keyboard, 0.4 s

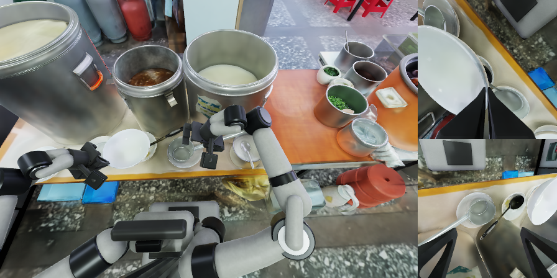R -31 516 264, -44 90 -2, -90 -44 -2, 89. L -350 574 223, 27 92 27, -63 38 -68, 2. Base. Camera 807, 2 87 49, 100 -2 0

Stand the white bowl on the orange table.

L> d45 r2 w6 e9 x2
